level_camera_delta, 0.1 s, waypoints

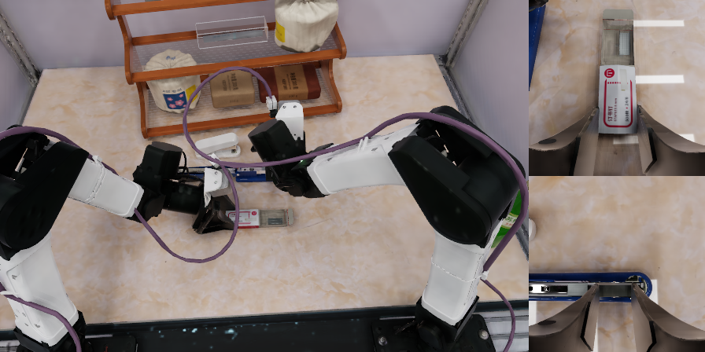R 42 693 504, 0 58 81, 100 -4 3, 32. L -65 723 386, 91 40 4, 5 -2 -100, 38. Camera 745, 0 83 56, 100 0 0

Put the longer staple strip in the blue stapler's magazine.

R500500500499500499513 L500500500500499500497
